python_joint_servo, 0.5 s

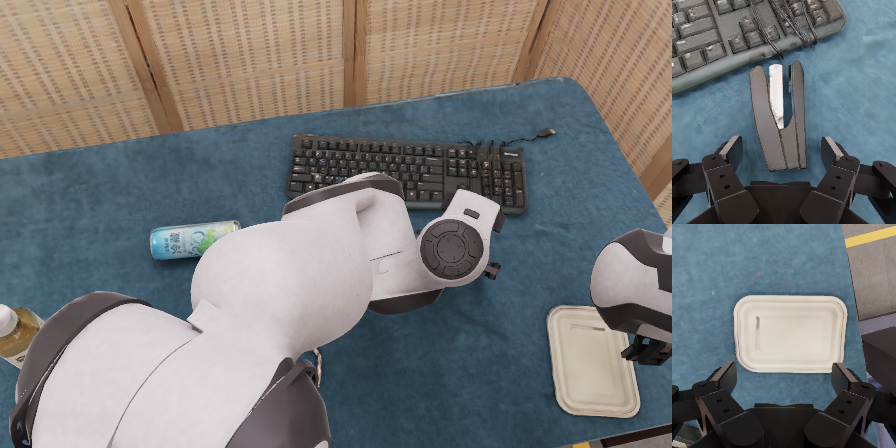R joints -12 -11 -26 -158 -9 147 33, 315 -475 135, 0 0 -100, -96 28 0, 85. L joints -37 48 -9 -96 50 171 -94, 511 -315 36, 38 -31 -87, -64 -77 0, 70. Camera 115 -21 879, 51 -11 -86, -21 -98 0
right.servo_j([-0.205, -0.201, -0.456, -2.755, -0.162, 2.566, 0.569])
right.gripper.move(0.085)
left.servo_j([-0.645, 0.837, -0.154, -1.684, 0.881, 2.980, -1.646])
left.gripper.move(0.070)

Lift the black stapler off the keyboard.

left.servo_j([-0.647, 0.884, -0.153, -1.632, 0.869, 2.979, -1.621])
left.gripper.move(0.030)
